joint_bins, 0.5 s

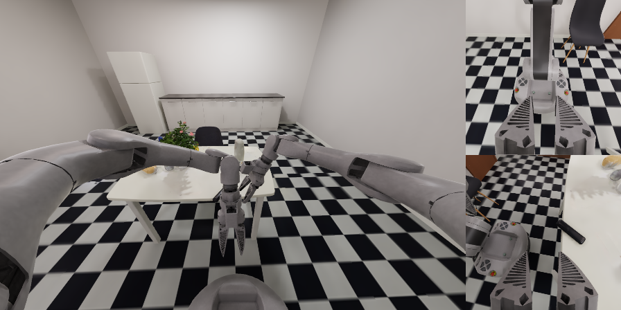R joints 17 -36 -78 -80 13 -25 71, 535 -29 104, -9 43 -90, 98 21 0, 76. L joints -34 28 112 -93 -15 -28 -77, 273 28 95, -50 -3 -87, -5 100 0, 59. Base. Camera 49 24 678, 84 0 -54, 0 -100 0

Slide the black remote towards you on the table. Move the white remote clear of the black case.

128 128 128 128 128 128 128 165 128 128 128 128 128 128 128 128 143 141 122
